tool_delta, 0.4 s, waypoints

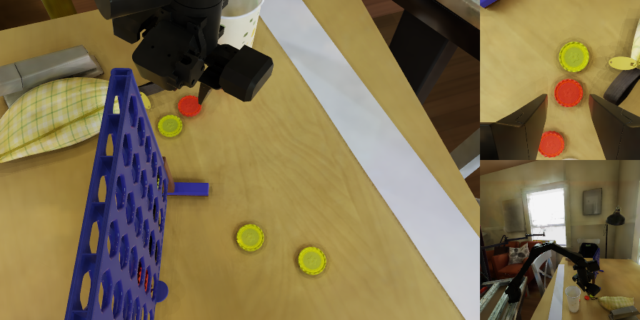R -67 486 351, -15 98 -15, -86 -5 50, 36. Camera 532, 0 89 46, 100 0 0

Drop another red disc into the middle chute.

R493505508505495503499
